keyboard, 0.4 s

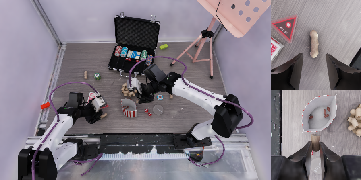R 19 794 366, -69 72 -8, -6 5 100, 16. L -213 891 324, 57 75 33, 51 -1 -86, 44. Camera 955, 0 88 47, 100 0 0

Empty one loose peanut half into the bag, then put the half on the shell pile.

R> w1 x3
